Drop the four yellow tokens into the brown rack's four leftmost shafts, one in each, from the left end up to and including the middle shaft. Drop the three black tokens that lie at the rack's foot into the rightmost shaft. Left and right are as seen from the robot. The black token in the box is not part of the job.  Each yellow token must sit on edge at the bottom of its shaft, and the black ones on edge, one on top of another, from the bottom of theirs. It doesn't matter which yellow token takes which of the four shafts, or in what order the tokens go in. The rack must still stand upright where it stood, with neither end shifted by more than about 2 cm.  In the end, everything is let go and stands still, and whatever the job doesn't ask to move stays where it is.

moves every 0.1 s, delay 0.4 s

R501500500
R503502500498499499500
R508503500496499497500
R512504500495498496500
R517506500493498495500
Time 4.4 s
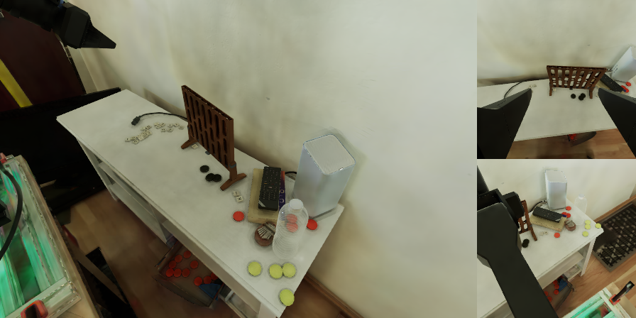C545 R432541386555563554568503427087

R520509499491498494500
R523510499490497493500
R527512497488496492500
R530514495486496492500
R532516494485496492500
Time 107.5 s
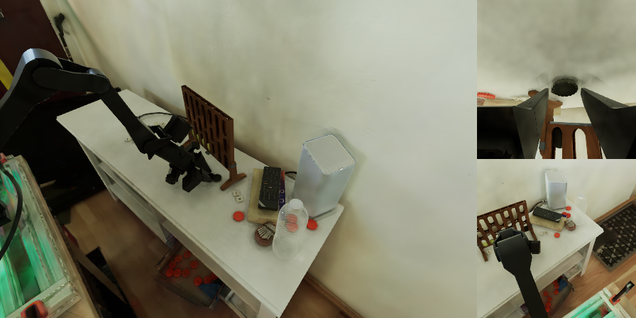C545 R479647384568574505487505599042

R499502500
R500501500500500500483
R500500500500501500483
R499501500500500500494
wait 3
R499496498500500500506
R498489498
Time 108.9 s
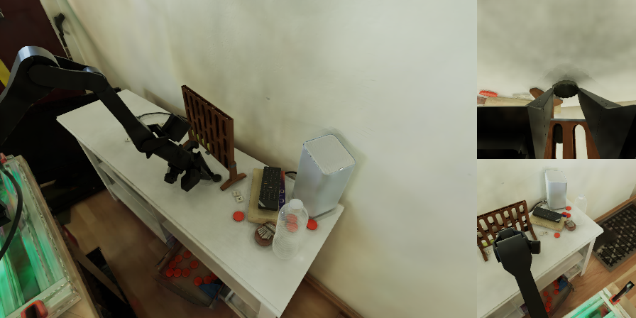C545 R478645384568573506486505599029

R496487495
R492481491503503501500
R489477488506506501500
R485473484511509501500
R483470482513510501500
R483468481514511501500
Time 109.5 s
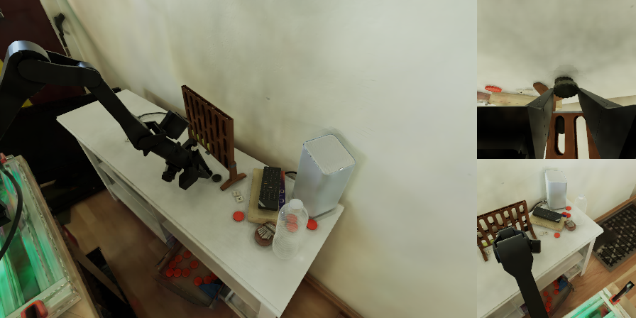C545 R477641383568573506487505599029

R484468480513511501500
R483468481513511501500
R482469481513511501500
R489482488525523503500
R496494496536535506500
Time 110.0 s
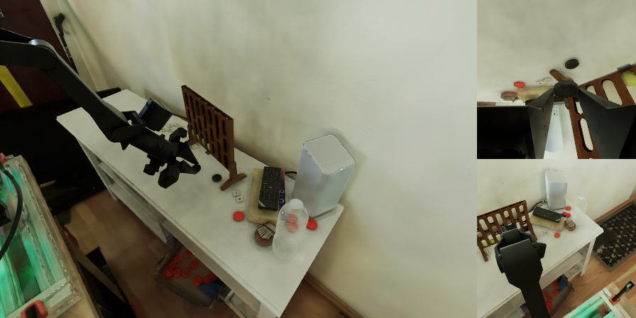C545 R469627375568573509503486599029

R500500500542542507500
R501499501542542507500
R500500501542542508500
R500500500541542508500
R500500500541542507500
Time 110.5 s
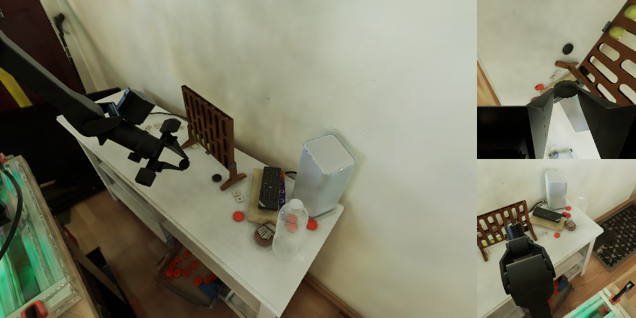C545 R464617369569572510542449575029

R501499500541542507500
R501499500525525504500
R501500499508508501500
R500500500
hold
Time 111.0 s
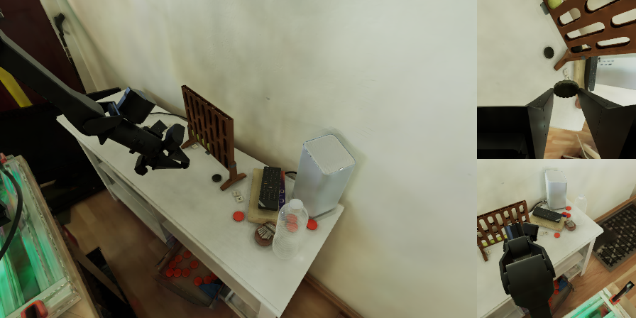C545 R464617369568572510573434482029

hold
hold
R503498502504501500500
R512489509512503500500
R523478518522506501500
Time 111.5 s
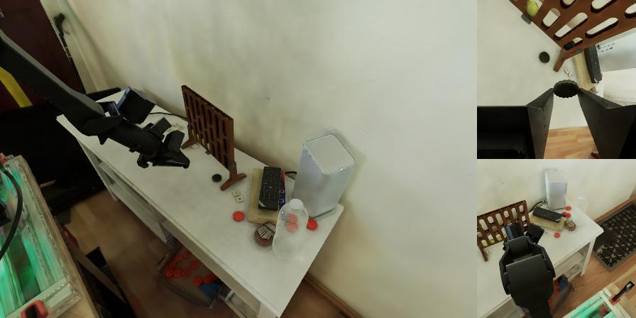C545 R464617369569572510570439463029

R532466524531507501500
R537457525537507502500
R538449524539506503500
R535446520537505503500
R528450514532503504500
R520459509525501504500
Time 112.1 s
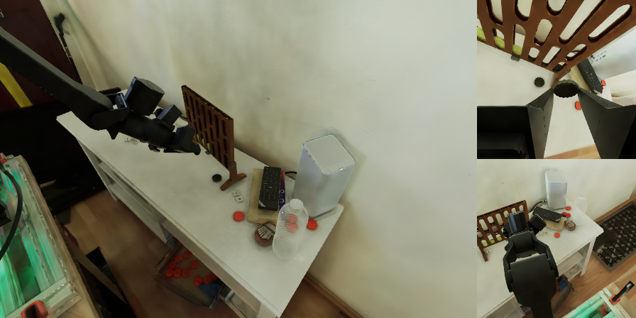C545 R474607376570566527566456439029

R512473505515500502500
R505489502506499501500
R501497500
hold
hold
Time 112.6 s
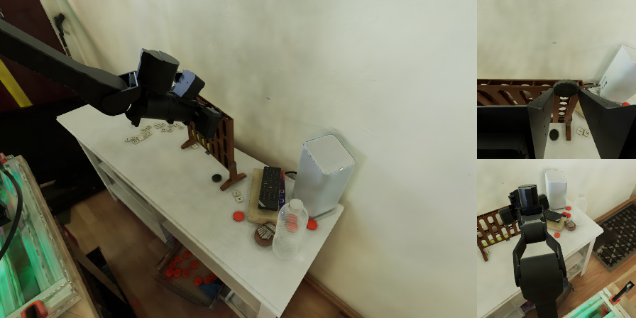C545 R489585383570547553561498421029

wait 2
R502501501
R504501502
R505500503
R504501503
R503500501
R503501501
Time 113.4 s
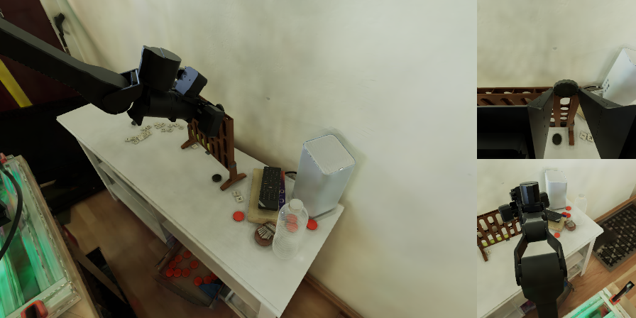C545 R490583384569546555562501421029

R504502502
R504502502
R504501502
R503501501
R502502500
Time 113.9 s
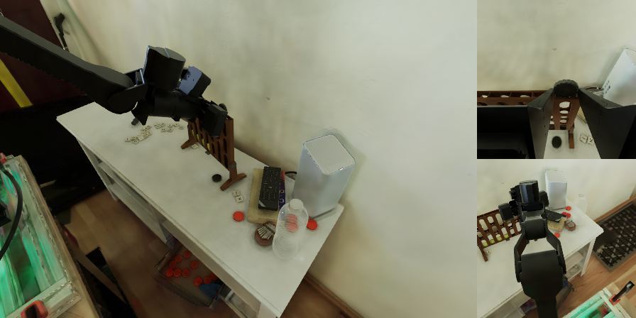C545 R492584385569546556562501422029

R501503500
R501504500
R501504500
R500503500
hold
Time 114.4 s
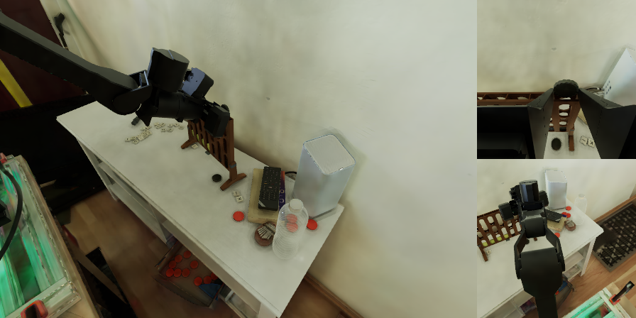C545 R493585385569546556562501422029

hold
hold
R500501500500501500514
R500500499500501500513
R500500500500500500508
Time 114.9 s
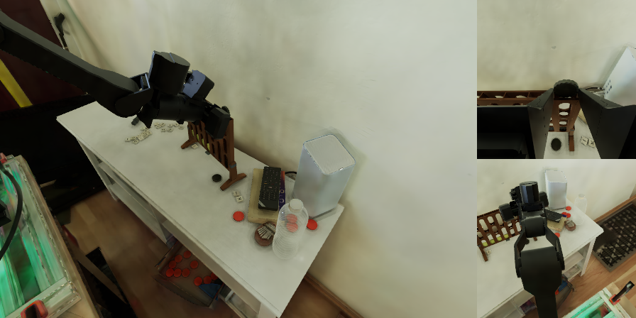C545 R493586386569546556562501422029

hold
hold
hold
hold
hold
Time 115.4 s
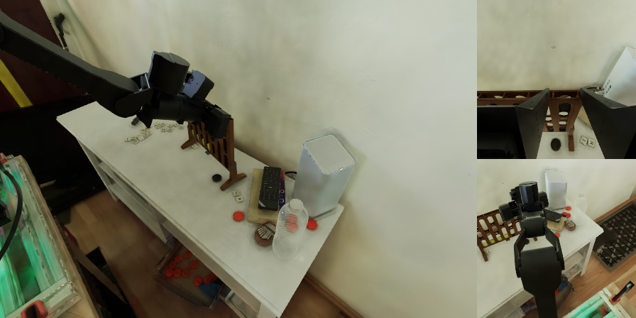C545 R493586385570546555562501421040

R497493498
R494485495
R485478487495500497500
R477476482490498494500
R469473474485496492500
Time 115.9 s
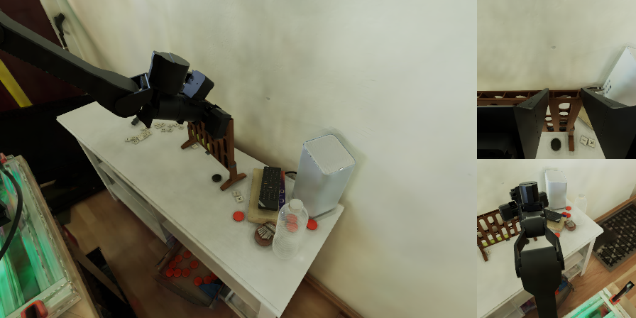C545 R493586385570546555562501421041

R465470470483495491500
R477481481473486482500
R492494493463477474500
R499501499457473470500
R500499500457472469500
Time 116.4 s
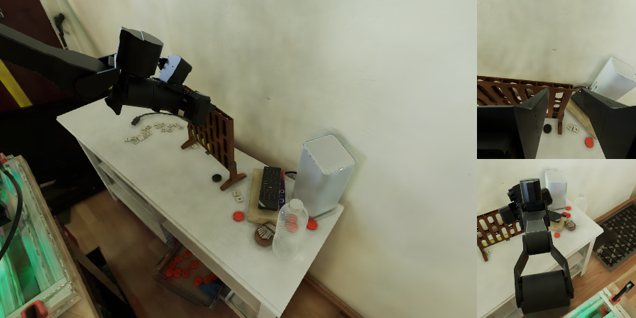C545 R482574377571548551564485425041

R500500500457472469500
R500500500457472470500
R500500499458473470500
R500499500458472470500
R500499500475484482500
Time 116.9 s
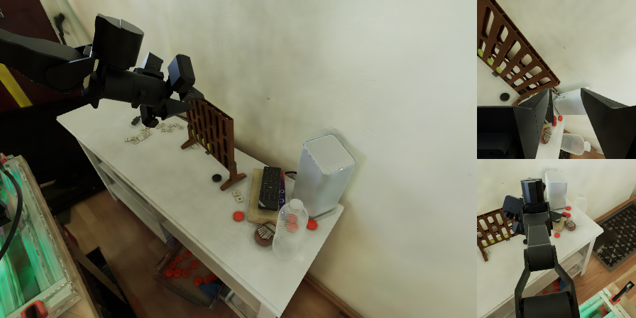C545 R478571374572549549562423486041

R500499500492495494500
hold
hold
hold
hold
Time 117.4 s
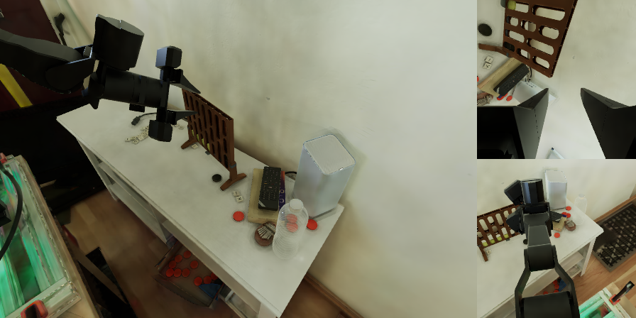C545 R478571374572549549519418554041

R501503501498499499500
R504513503494498499500
R507526505489496498500
R509537508484494497500
R509549510479492496500
R508558511476490496500
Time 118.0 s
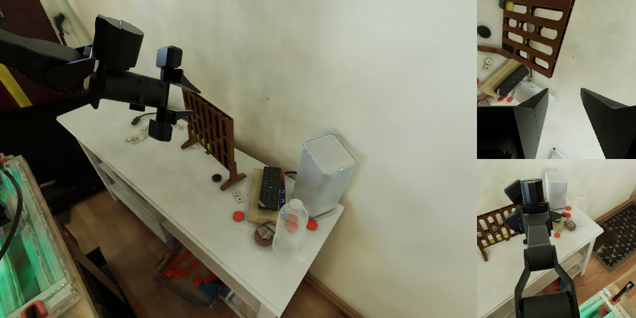C545 R478572374572550549519419555041

R506564510474488496500
R502568509472486497500
R498568508472485497500
R495567505472485497500
R492563503474485497500
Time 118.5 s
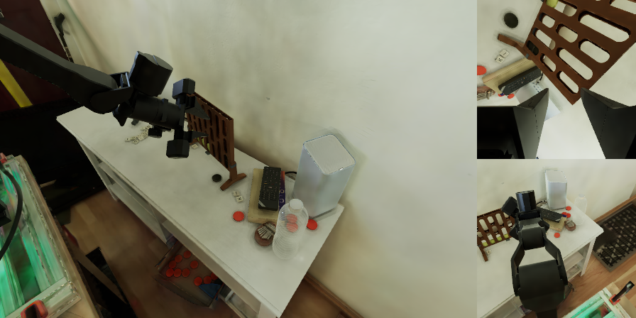C545 R482595378568561540506440580041

R490557501477486498500
R490547500481487499500
R492535499485490499500
R495521499491494500500
R499508499497498500500
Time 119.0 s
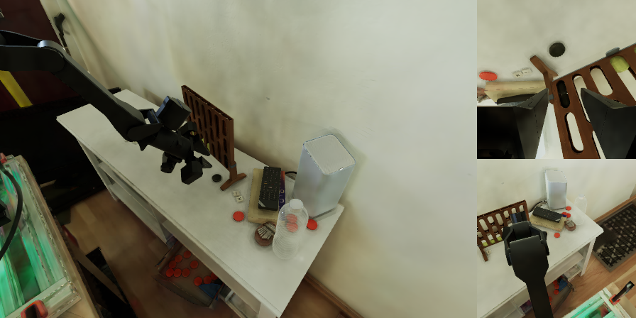C545 R479628381562574526480483596041

hold
hold
hold
hold
R503502503
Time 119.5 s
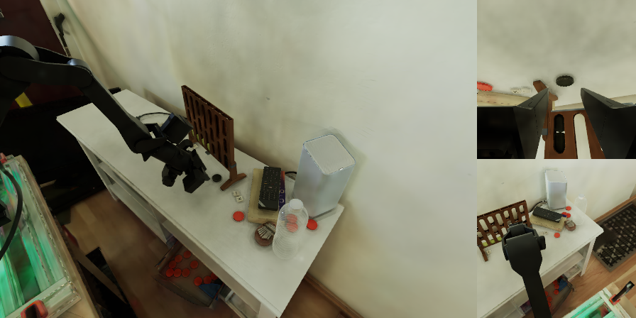C545 R477640381559578520468500595041

R507504504
R507503504
R507504503
R507504503
R508503504
R505502502
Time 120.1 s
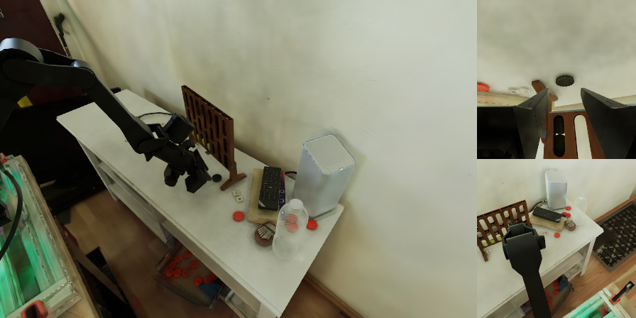C545 R478641381559578520468500595041

R504502502
R505502502
R505503502
R505502502
R504503501
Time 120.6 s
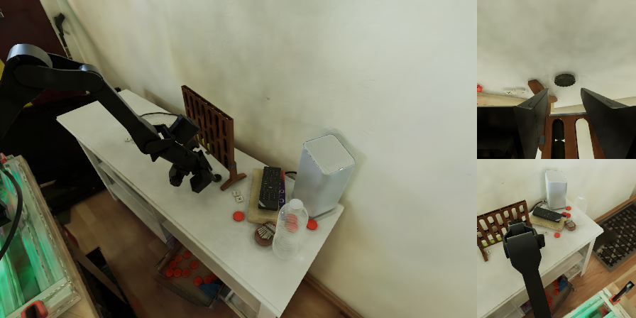C545 R481643383559578520468500595041

R503503502
R503503502
R503503501
R503504501
R503503502
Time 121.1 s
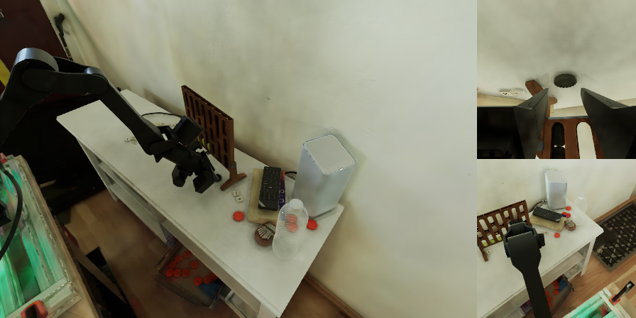C545 R483645383559578520468500595041

R502503501
R502503501
R501505500
R501503500
R501502499
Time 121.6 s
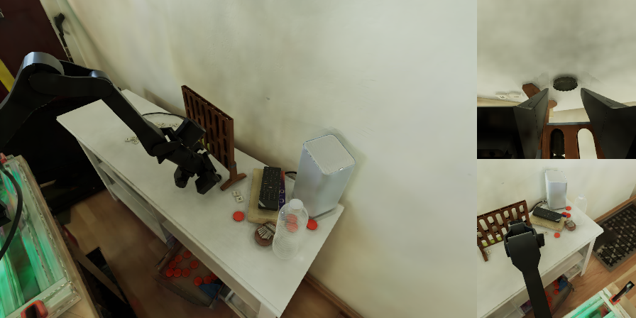C545 R484646384559578520468500595041

R501502500
hold
hold
hold
hold
